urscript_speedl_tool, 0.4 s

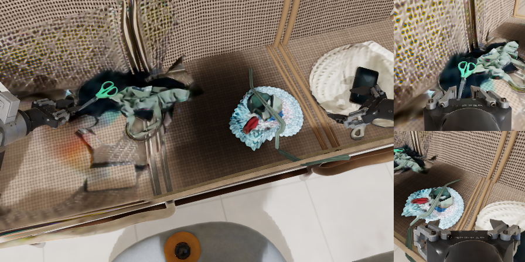R 375 864 465, -52 69 50, 69 0 72, 100. L -346 922 490, 45 64 62, 81 0 -59, 30. Camera 994, 0 91 41, 100 0 0

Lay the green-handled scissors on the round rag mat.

speedl(in_tool([0.000, 0.000, 0.000, 0.00, 0.00, 0.00]), a=5) # right
rq_move(0) # right
speedl(in_tool([-0.008, -0.005, 0.082, 0.00, 0.00, 0.00]), a=5) # left
rq_move(179) # left
